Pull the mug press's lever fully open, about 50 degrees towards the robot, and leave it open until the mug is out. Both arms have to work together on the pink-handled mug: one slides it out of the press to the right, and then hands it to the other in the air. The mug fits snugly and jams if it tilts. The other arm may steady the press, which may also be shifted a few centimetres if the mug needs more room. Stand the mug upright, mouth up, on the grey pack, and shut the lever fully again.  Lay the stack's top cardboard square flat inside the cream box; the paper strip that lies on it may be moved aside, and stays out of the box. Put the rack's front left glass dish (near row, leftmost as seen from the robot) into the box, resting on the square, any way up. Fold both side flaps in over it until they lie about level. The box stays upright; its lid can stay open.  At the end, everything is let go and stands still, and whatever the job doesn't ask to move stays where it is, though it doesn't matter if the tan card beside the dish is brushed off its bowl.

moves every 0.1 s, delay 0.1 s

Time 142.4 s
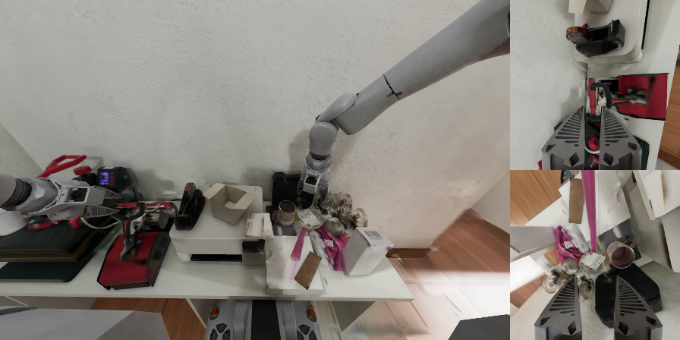C534 R562618376515596523412502548088e599487305 L376601348495577563505563423036e384530208 E500533

R532517496496494494500
R523513497497496495500
R518510498498496496500
R518510498498496496500e508512501
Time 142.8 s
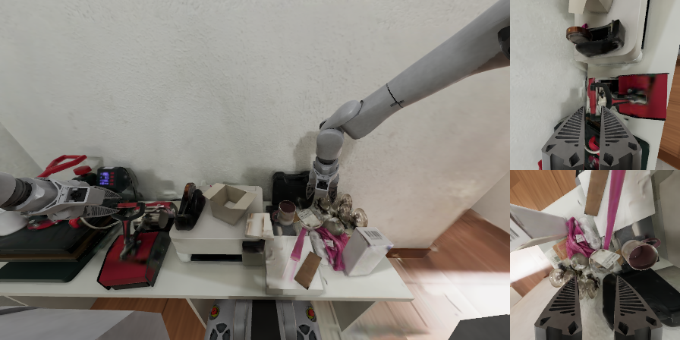C534 R574623376521595521409512540088e601490305 L376601348495577563505563423036e384530208 E500533

R516510499498496497500e510514501
R511509498498497498500
R509506498498498498500
R509505498498498498500
